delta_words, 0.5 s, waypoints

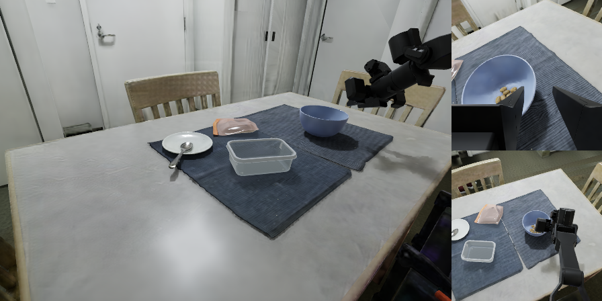R 413 203 735, -26 67 69, 97 16 21, 38. Camera 315, 2 46 89, 100 -5 0

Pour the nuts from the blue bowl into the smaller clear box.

R left 9 down 18 away 20 tipaway 1 cw 1 tipleft 1 open 1
